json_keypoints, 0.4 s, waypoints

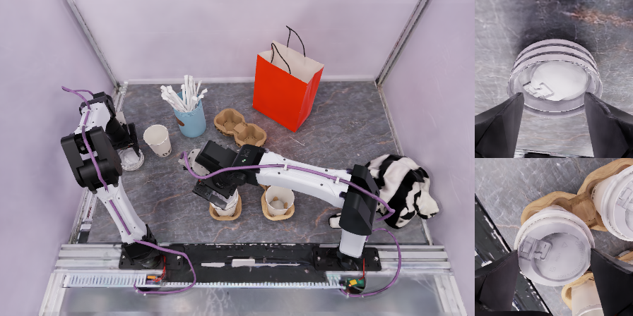R 165 80 158, 19 43 -88, 92 -40 0, 77. L 354 437 47, 5 1 -100, 35 -94 0, 63. Camera -172 4 953, 49 3 -87, 1 -100 -3
{"right": {"points": [142.6, 28.5, 263.8, 120.5, 99.4, 157.8, 209.3, 60.3, 157.5]}, "left": {"points": [348.2, 435.3, 166.8, 368.3, 397.9, 47.1, 339.5, 475.9, 46.8]}}

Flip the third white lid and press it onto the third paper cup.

{"right": {"points": [144.6, 30.8, 257.4, 123.3, 99.7, 150.6, 209.2, 61.7, 150.2]}, "left": {"points": [348.3, 435.0, 163.4, 368.6, 398.4, 43.8, 340.2, 475.0, 43.4]}}
